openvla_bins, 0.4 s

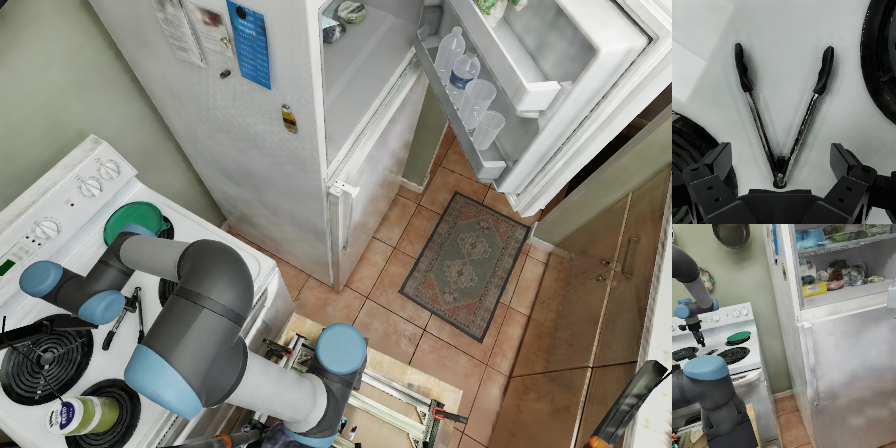R -614 242 989, 0 45 89, -100 4 -1, 85. Camera 1074, 0 -45 -89

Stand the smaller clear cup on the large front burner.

139 98 137 139 130 149 254
